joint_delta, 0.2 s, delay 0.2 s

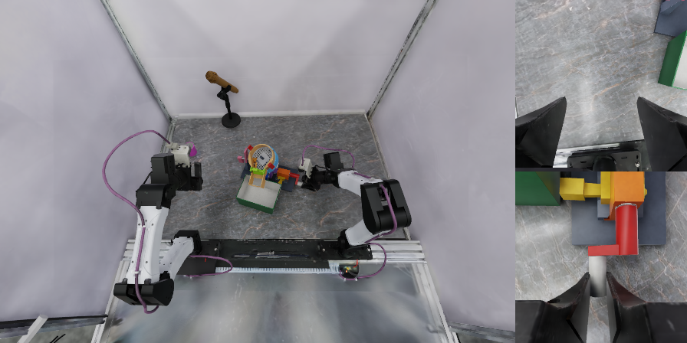R joints 10 88 39 -10 -42 -50, 285 -157 48, 25 73 -64, 95 -32 1, 18. L joints 0 46 59 -57 4 4, 216 293 238, 71 -7 -70, -10 -100 0, 77. Camera -173 0 971, 50 5 -87, 1 -100 -5

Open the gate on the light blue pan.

R491522499516513484482 L500500500500500500501
